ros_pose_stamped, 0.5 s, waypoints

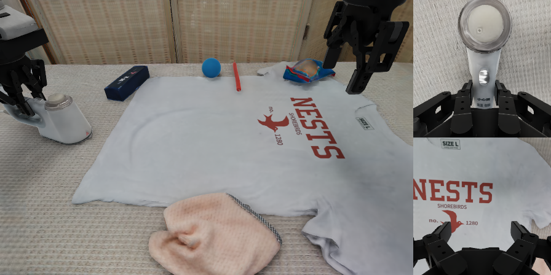R 442 -236 170, -1 0 -100, -100 0 1, 85. L 526 388 76, 0 3 -100, -97 26 1, 29. Camera 102 -15 346, 74 1 -67, -1 -100 -3
right_pose: {position: {x: 0.4418, y: -0.2362, z: 0.1695}, orientation: {x: 0.709, y: -0.706, z: -0.007, w: 0.004}}
right_gripper: {position: 0.0848}
left_pose: {position: {x: 0.5265, y: 0.3879, z: 0.0761}, orientation: {x: -0.608, y: 0.794, z: 0.014, w: 0.008}}
left_gripper: {position: 0.0287}

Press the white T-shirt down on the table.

right_pose: {position: {x: 0.4444, y: -0.2362, z: 0.1668}, orientation: {x: 0.709, y: -0.705, z: -0.009, w: 0.005}}
right_gripper: {position: 0.0850}
left_pose: {position: {x: 0.5233, y: 0.3876, z: 0.0694}, orientation: {x: -0.608, y: 0.794, z: 0.001, w: 0.000}}
left_gripper: {position: 0.0000}
